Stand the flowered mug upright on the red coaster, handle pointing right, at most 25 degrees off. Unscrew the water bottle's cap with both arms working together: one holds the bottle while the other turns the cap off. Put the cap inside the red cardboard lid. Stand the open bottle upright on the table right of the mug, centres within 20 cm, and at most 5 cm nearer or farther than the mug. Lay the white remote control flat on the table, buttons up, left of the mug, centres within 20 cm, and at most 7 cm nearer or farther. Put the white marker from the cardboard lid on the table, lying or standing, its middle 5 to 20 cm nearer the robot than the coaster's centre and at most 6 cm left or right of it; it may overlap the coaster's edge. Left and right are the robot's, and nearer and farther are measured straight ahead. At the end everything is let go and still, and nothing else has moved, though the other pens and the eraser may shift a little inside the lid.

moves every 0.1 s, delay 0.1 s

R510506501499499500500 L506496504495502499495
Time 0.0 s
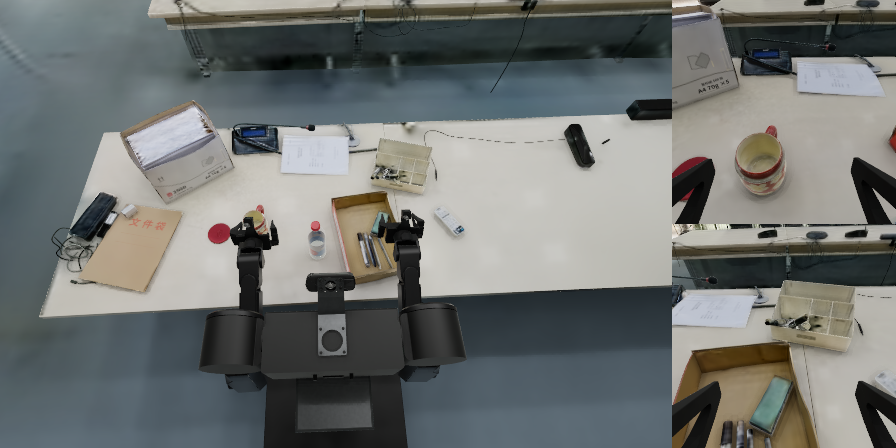C562 R554762402496532595600501504099e570777286 L437764397495534594600500505099e432777282

R519512501498498499500 L512494508490503498495
R545525503496498497495 L524478520485506498484
R561538505494497496495 L535471526479509497487
R574547504491498494494 L540463532479511497480
R574550503490498495500 L541469532476511498488
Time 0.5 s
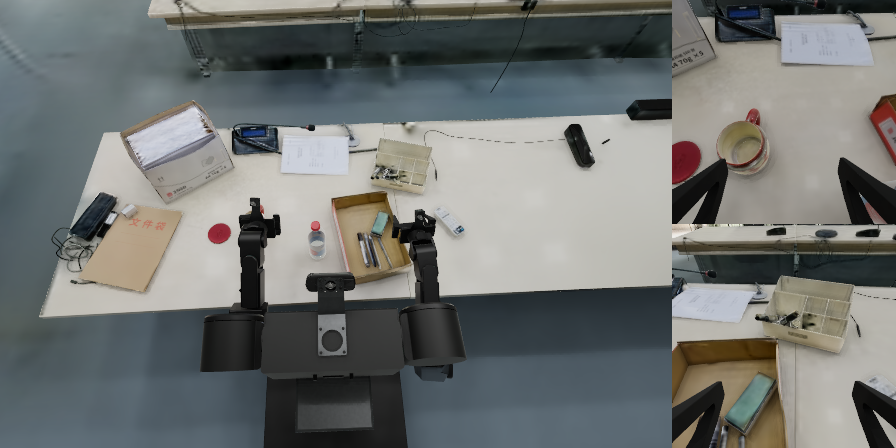C562 R568768405489533594599500512094e583773286 L445758403504562579600497497077e429773302

R574549501490497495494 L543480530473511499481
R575549501490497495500 L545482530472511499488
R578544500489496494495 L524496523466512514483e400340611
R579540500488495494500 L517499526460509517490e453338601
R579534497486493491500 L521499528459507517485e501351586
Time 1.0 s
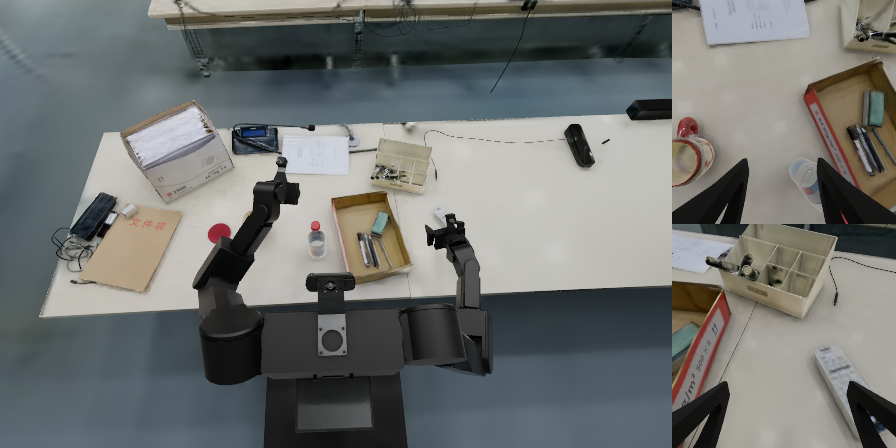C562 R599786407481546587597494525086e606760289 L470746415527585545596482477046e410740344

R575533492482490490500 L519497533463505518492e536369568
R553533498485493492500 L520501535470501518492
R537534507490498494500 L536511525472502515500
R510530507494499499500 L544532509475499513500
R502526503495501500500 L540538505481494514500
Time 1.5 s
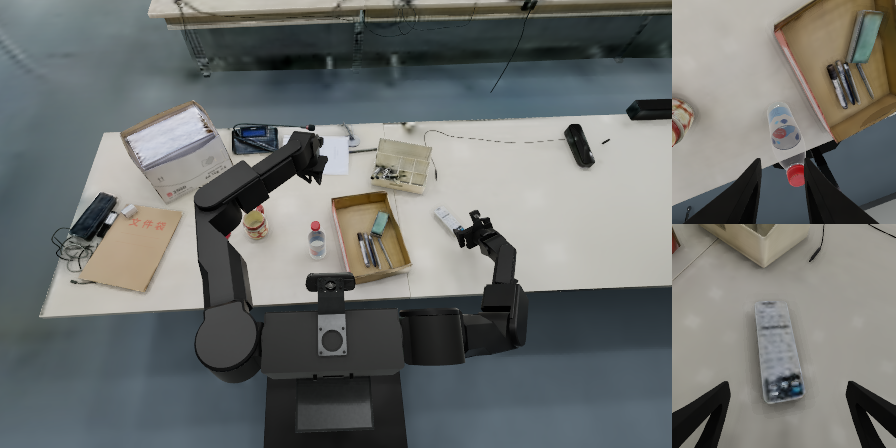C562 R623797410477563575591486540085e621744302 L489746423513598485595484472031e428689373

R498517500 L537543491490490509500
R495512499 L533545484500488507500
R496508499 L534545466503488498500
R497507498 L538550454506489496500e497534499
R497507498 L542547442507493495500e492543497
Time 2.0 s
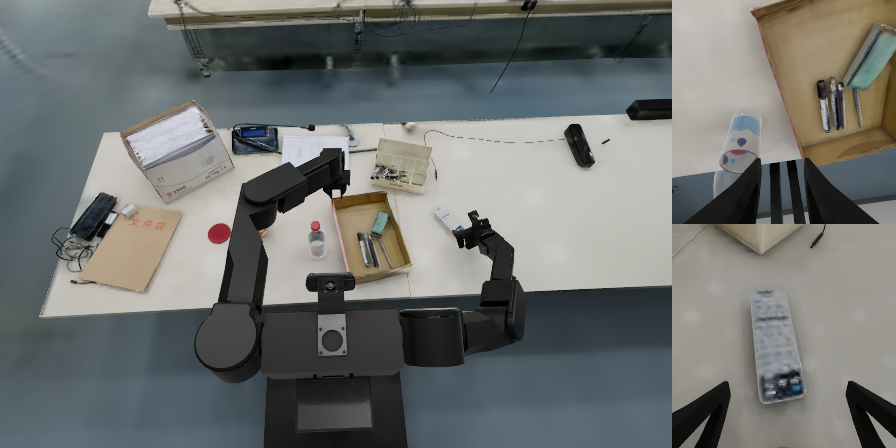C562 R624801411478565573591486540085e620744306 L507767418509598482599490497031e454692375

R497507498 L535544446511491497500
R497507498 L535545444511490495500
R498505499 L535545442510490495500
R500502499 L533544452507492496500
L534544459504495496500
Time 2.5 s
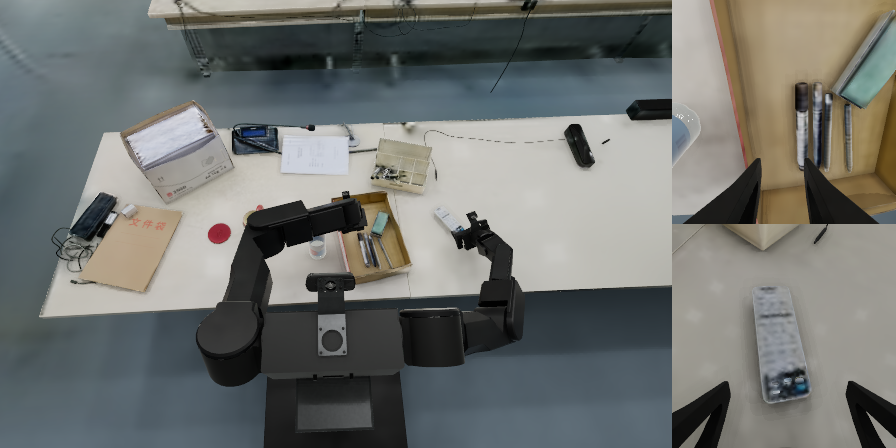C562 R623802410478565573591487540085e620744306 L520790398511599509598487517031e452719370

L524536477503497497500
L513531488
L501523500
L500516501
L503509497
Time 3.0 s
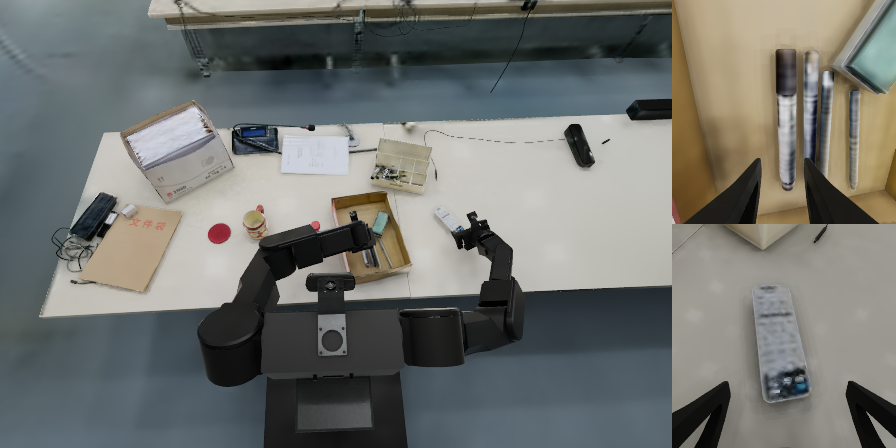C562 R623802410478565573591487540085e620744306 L527804392514598514597483520031e458736362

L503506495
L503504495
L503504496
L503504495
L503502496
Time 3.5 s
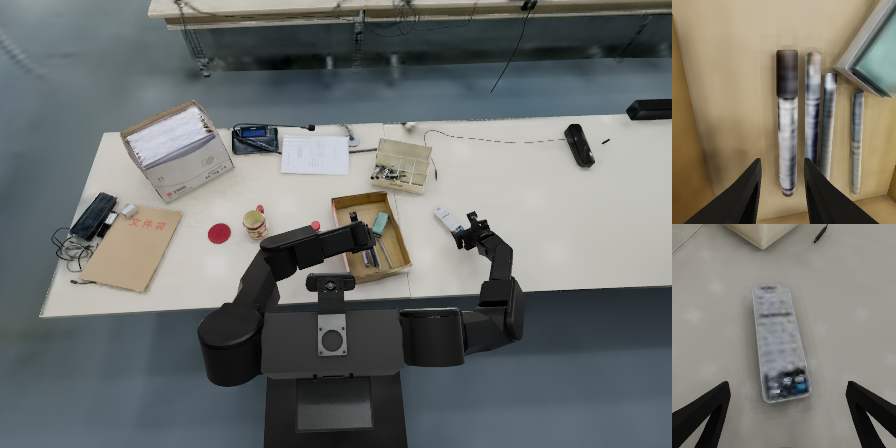C562 R623803410478565573591487540085e620744306 L528806391514598513596483520031e458736361

L502501498
hold
hold
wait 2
R498507504500501501500 L502508500
R497515508500502502500 L503516500
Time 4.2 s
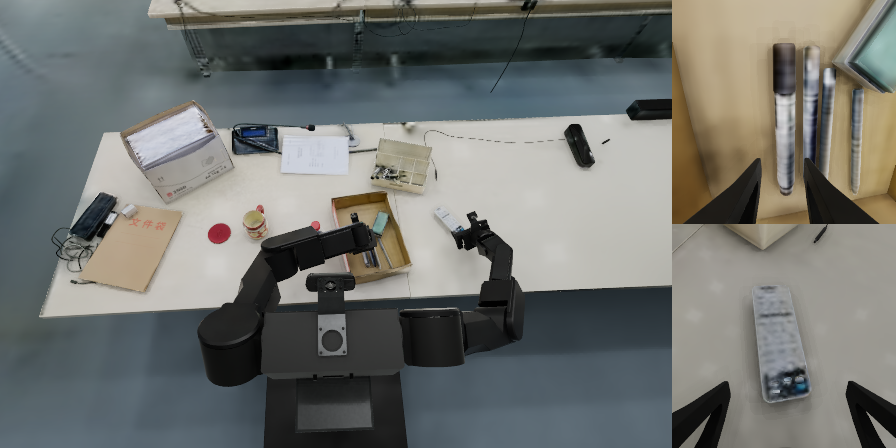C562 R623803410478565573591487540085e619744307 L529806391515598513596483520031e459737361

R494522513499502503500 L502521499
R491526514499501502500 L500522499
R494522511 L499517501
R495519508 L498513501
R497513505 L499508501
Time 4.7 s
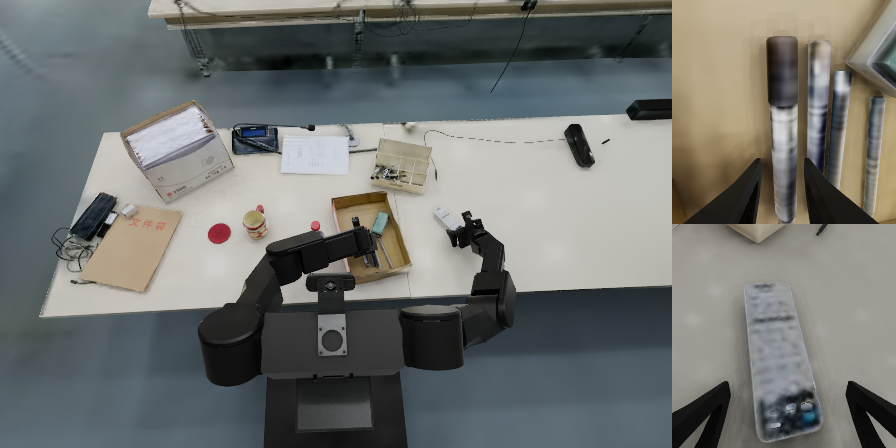C562 R622811416478564573592488538085e616745315 L530815391515598513597483520031e462739359

R497508504 L499505501
R498505502 L500503500
R498503502 L499503500
R497502502 L499503500
R496501502 L499503500
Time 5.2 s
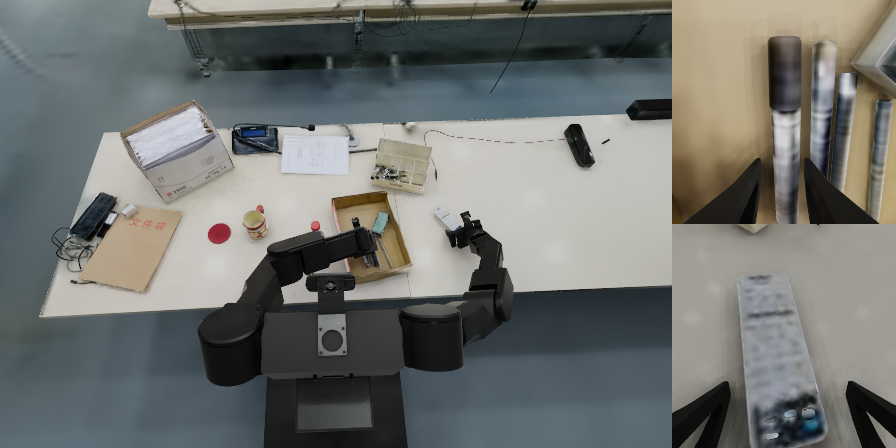C562 R622813417478565573592488538085e615745318 L530815391514598513597483520031e463739359

R496501502 L499503500
R496501502 L499503500
R496501501500500501460 L499503500500500501470
R499501500500500501460 L499503500500500500470
R500500500500500500460 L499502499500500500484
R501500500499501500460 L499502499500500500485
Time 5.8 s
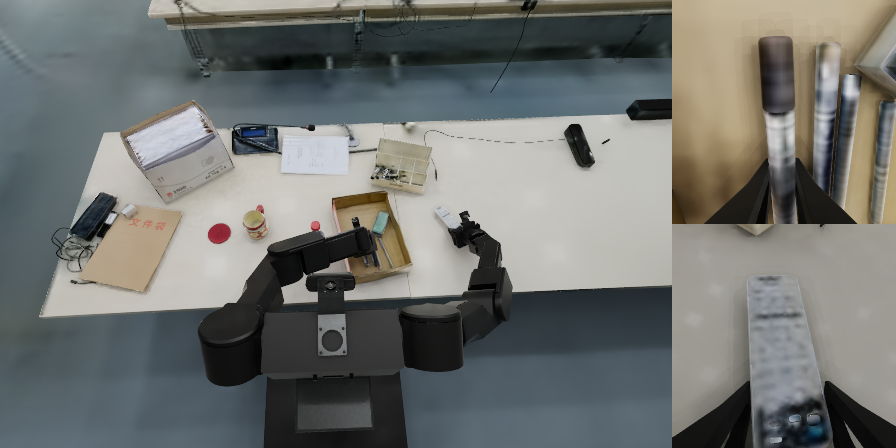C562 R621814417478564573592489538050e615745319 L530816392514598513597483520017e463739359

R499500500500500500460 L499502499500500500485
R499500499500500500460 L499502499
R499500500500500500460 L499502499
R498489500 L499491499
R496479500500498500490 L499479499
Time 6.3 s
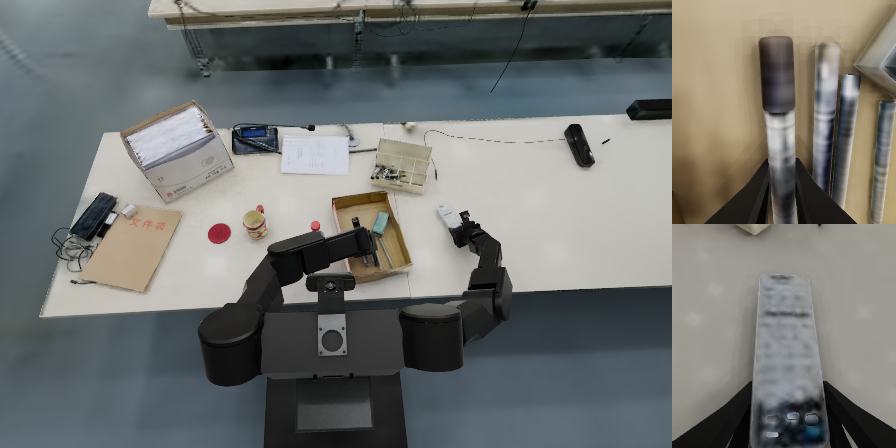C562 R621813417478565572592489537048e615745319 L530816392514598513597484520016e462738359

R478463504502488500490 L496455496500504500490
R464450512503479500490 L495434495501508498490
R456443519505473498490 L480435491504520498490
R452447522505471497490 L469448476502529499490
R445454521504471498490 L457464464502534501490
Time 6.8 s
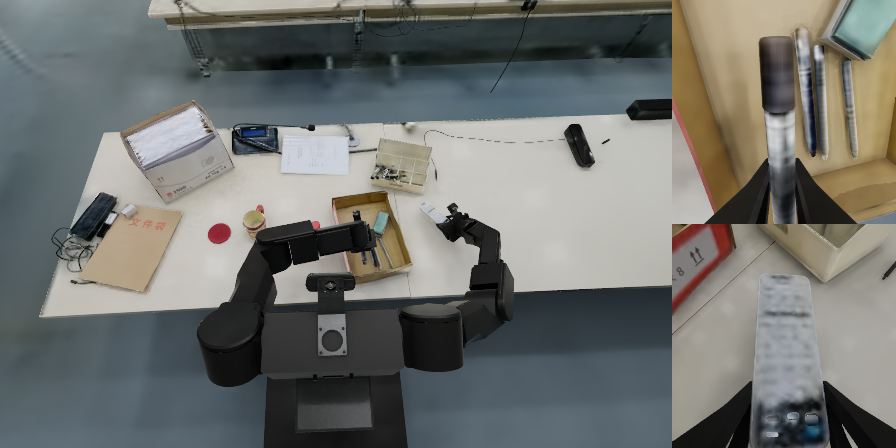C562 R602800418456566561576493564048e616743320 L525796385514599510599485504016e454729365

R442462517503472499490 L457467462502534501490
R438470515503475499490 L454467461502534502490
R429476514502476500490 L454468461502534501490
R424482511502478500490 L442475468502531502490
R426483511502481500490 L432481472502527503490
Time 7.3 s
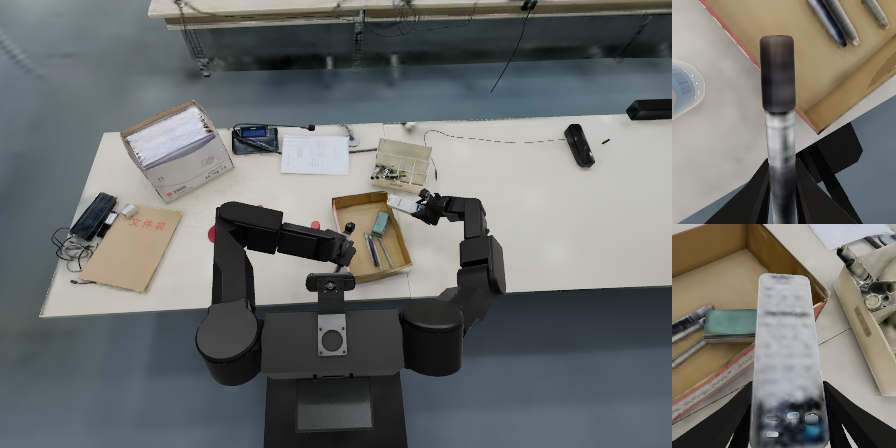C562 R572787423434566537541491591048e610736336 L506783367516599503585488449016e431707371

R427486509502482500490 L424490481502520503490e433469484
R428489508502483500490e472493533 L423495486501515502490e428478474
R427491507502485501490e470493532 L423504491499508502490
R430495506501487500490 L424506499501505503490
R432499505500489500490 L428506509502501502490e434494454
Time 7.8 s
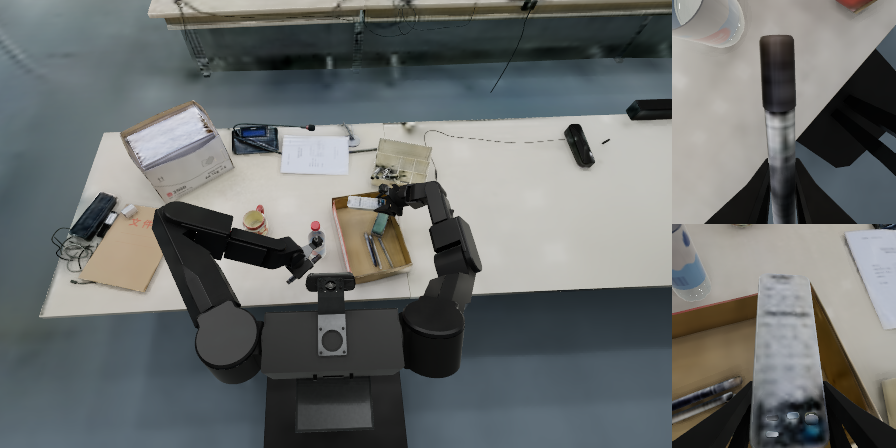C562 R536783425426565517513489598048e595735351 L472783360513599501565492424016e403694361

R434501504500490500490 L427509512502499502490e434503447
R446501504500492500490 L426517515501493501490
R457501504500494500490 L427517521502493503490
R474502504500497500490 L427518524502493503490e466502457
R484501503499498500490e488489512 L425518527503492503490e469506458
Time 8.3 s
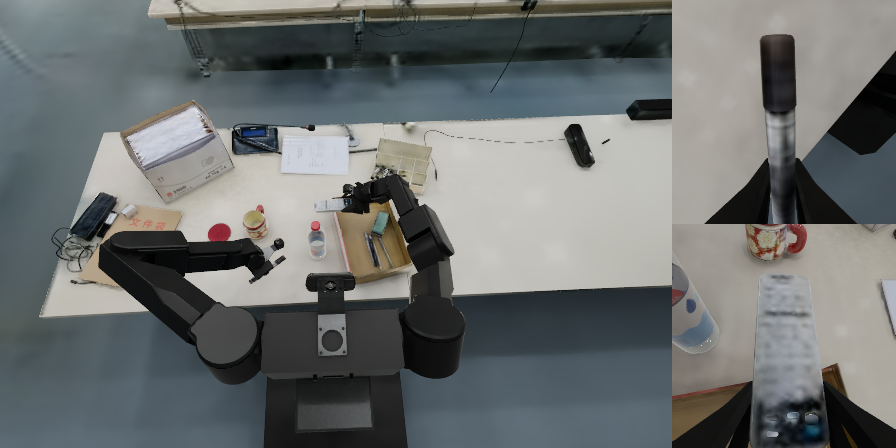C562 R507784425424565506498488599048e578734361 L440790363512599501562494422016e379692341

R495501503e496490508 L425520526503488502490
R501499503 L425520527503489503490
R502498503 L428518528503490503490
R501498502 L426519525503490504490e493507488
R502499502 L434516520502491504490e495509490
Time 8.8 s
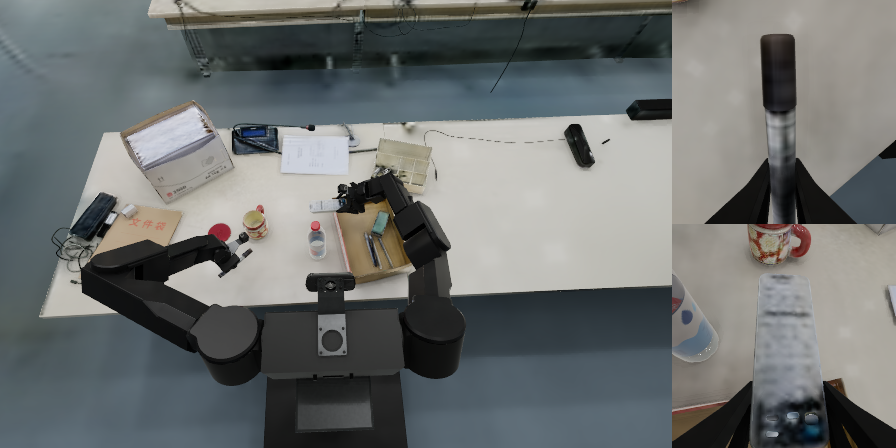C562 R504785425424565505497489599048e576732363 L409801373511599505569496428016e372694330

R502499502 L443512518502491503490
R501498502 L460505516503494503490
R501498502 L472502514503495502490
R501498501 L488499507
L495498506
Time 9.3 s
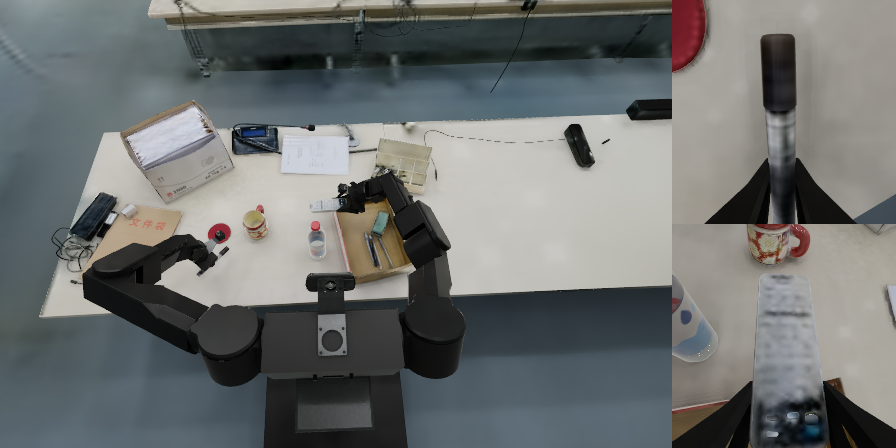C562 R504784425424565505497489599048e576732364 L389807376506600506575500434016e371697329

L501496506
L502496506
L502496506
L502496506
L502497505
L501497503
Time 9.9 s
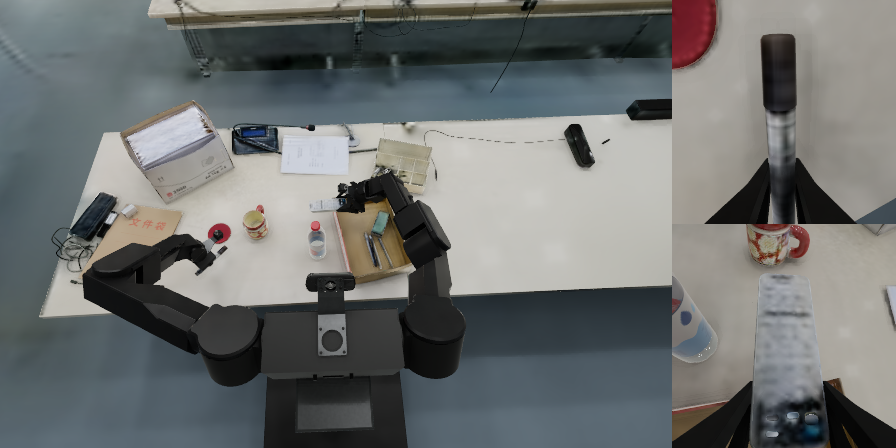C562 R504784425424565505497489599048e576732364 L388807377506600507576500435016e372698329

L501498502
L501499501
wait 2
L501504501
L501509501
L502518501
L501525499
L499524498
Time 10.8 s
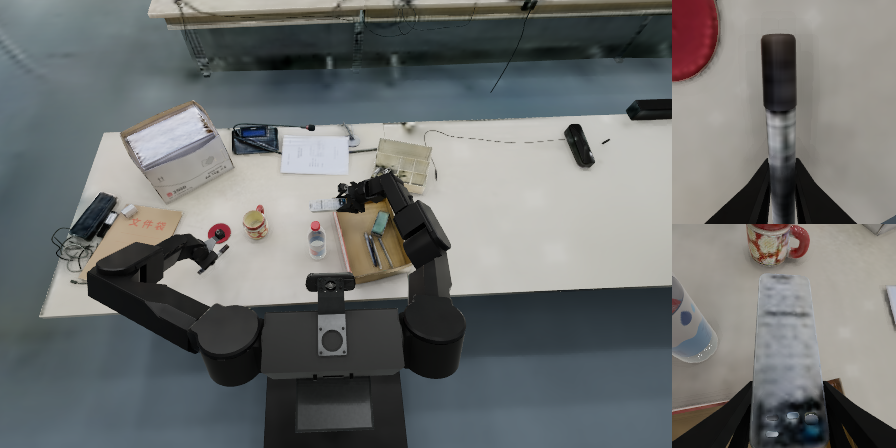C562 R504784425424565505497489599048e576732364 L389810379507599509576500435016e373700330

L497520498
L496514498
L496511496
L497507497
L497505497
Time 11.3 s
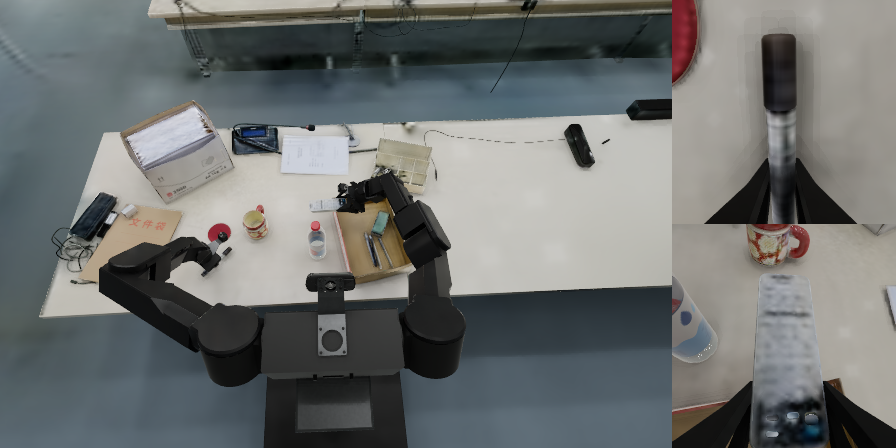C562 R504784425424565505497489599048e576732364 L389816380507599509577500436016e376704334

L498504496
L499504495
L499504495499501501525
L499504495499501501525
L499503496499501501521
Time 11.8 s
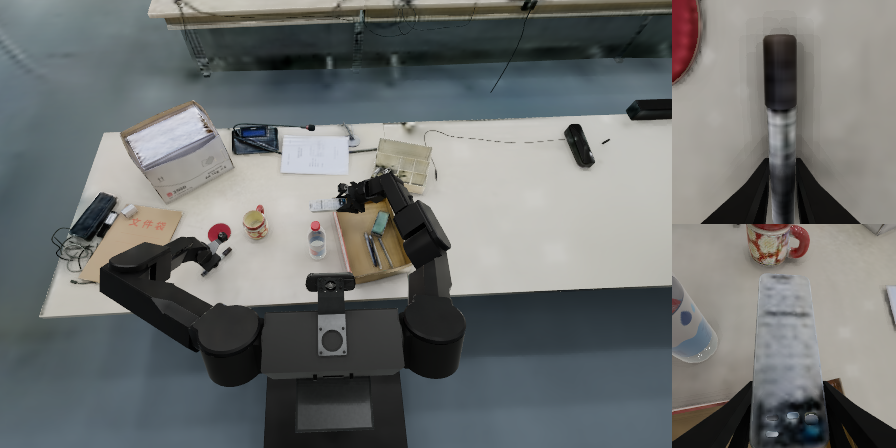C562 R504784425424565505497489599048e576732364 L389816380507599509576500436028e376704334

L500502498
hold
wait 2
L499493499
L500485499
L509468503503503497500
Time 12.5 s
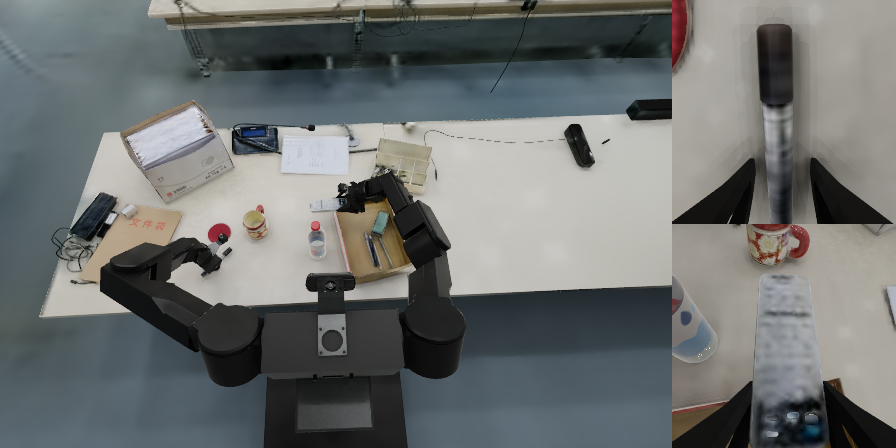C562 R504784425424565505497489599048e576732364 L389817379506600507576500435039e376704333

L515452508506505494500
L533452515511510488512
L553458521516516482512e489491484
L564463521515519479516e495499492
L563464520514517477510
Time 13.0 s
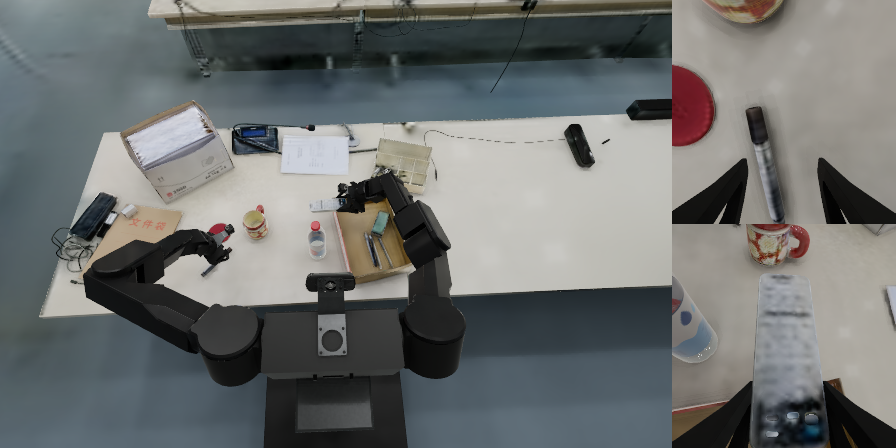C562 R504784425424565505497489599048e576732364 L405799386525595520562500421053e372697329

L557468521512517480513
L561468525511517481508
L565467534509517482509
L558468538508515484506
L552472544507512488506e528510533
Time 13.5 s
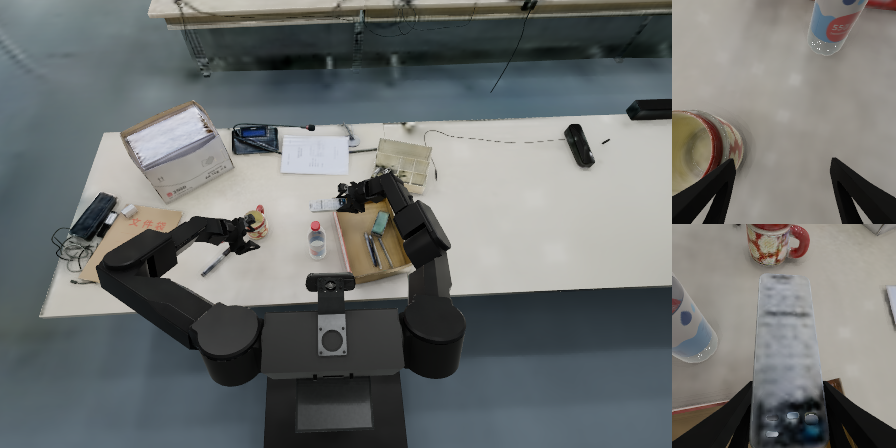C562 R504784425424565505497489599048e576732364 L435786394563575520533497406070e377700337

L551475544505511490500e534511535
L553476548504509491500
L550482546502508495500
L547483547503507497500
L544485545503506497500
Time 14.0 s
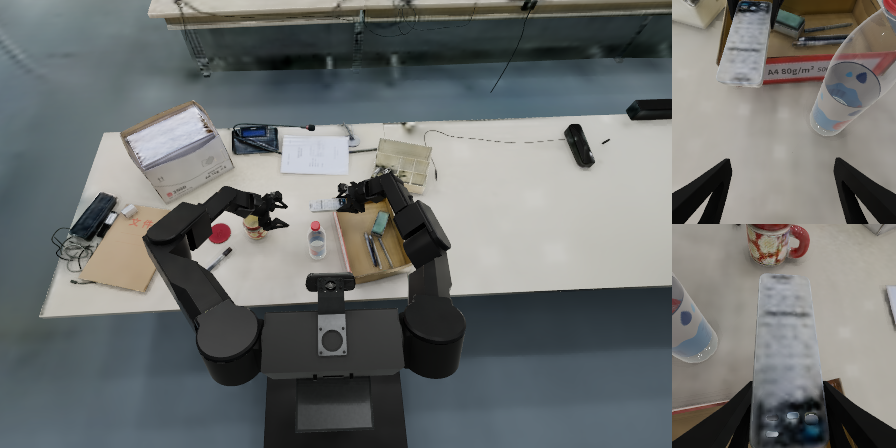C562 R504784425424565505497489599048e576732364 L463778412577564507511498401074e396704355

L534494533502503498500
L525502525
L511506513
L505506508
L501503503
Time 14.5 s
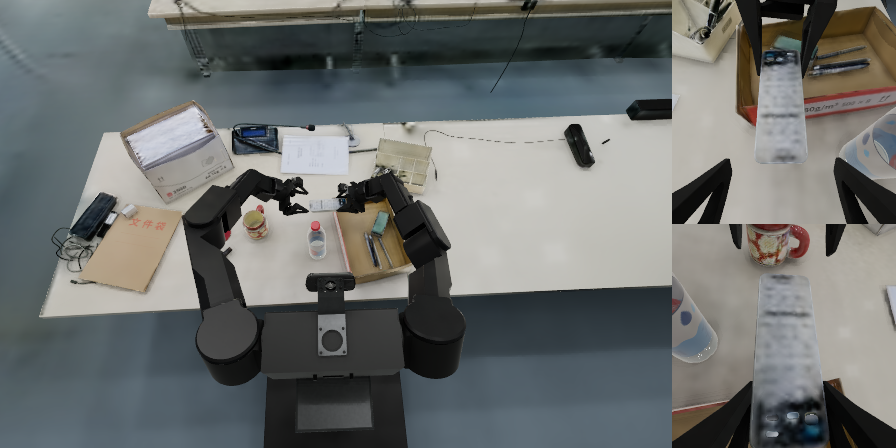C562 R504784425424565505497489599048e576732364 L478776424579561504505500400074e415705367

L500502501
L498500501
L498500501
L498500501
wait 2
L498500501
hold
L505505500
L512511500
L520517498
